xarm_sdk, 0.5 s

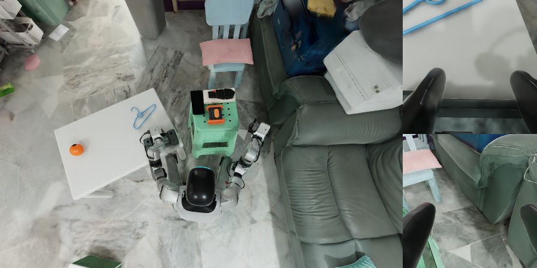R 411 -301 659, 89 -36 -28, -37 -93 1, 78. L 358 309 496, 70 36 -61, 46 -89 0, 60. Camera 1 0 1549, 34 3 -94, 11 -99 1
right.set_servo_cartesian([410.9, -301.4, 659.0, 178.2, -74.0, -20.1])
right.set_gripper_position(850)
left.set_servo_cartesian([358.1, 308.9, 495.8, 179.7, -52.2, 27.9])
left.set_gripper_position(657)

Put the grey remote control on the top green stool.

right.set_servo_cartesian([410.8, -301.4, 659.1, 178.0, -73.9, -20.0])
left.set_servo_cartesian([368.1, 312.7, 450.8, 180.1, -47.3, 28.9])
left.set_gripper_position(649)
